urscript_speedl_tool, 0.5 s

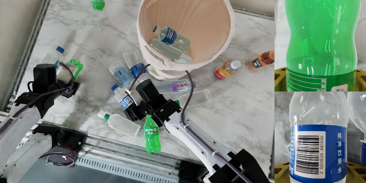R -21 733 57, -55 83 8, 66 37 65, 54. L -296 739 173, 4 87 49, 89 19 -40, 57. Camera 759, 0 99 16, 100 0 0

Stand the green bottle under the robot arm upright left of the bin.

speedl(in_tool([0.049, -0.031, -0.092, 0.01, -0.03, 0.04]), a=5) # right
rq_move(126) # right
speedl(in_tool([0.066, -0.035, -0.060, 0.05, -0.13, 0.24]), a=5) # left
rq_move(117) # left
